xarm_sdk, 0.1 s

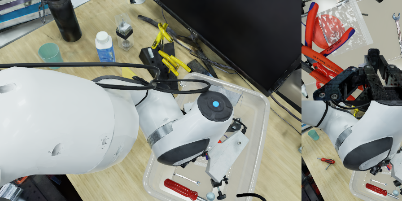R 539 -229 47, 0 -1 -100, -100 -3 0, 17. Camera 309 -282 813, 33 32 -89, 69 -72 0
arm.set_servo_cartesian([538.7, -228.6, 47.2, -179.7, -0.6, -88.1])
arm.set_gripper_position(166)

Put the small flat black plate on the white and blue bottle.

arm.set_servo_cartesian([550.6, -214.5, 117.4, -180.0, -0.2, -97.0])
arm.set_gripper_position(1)
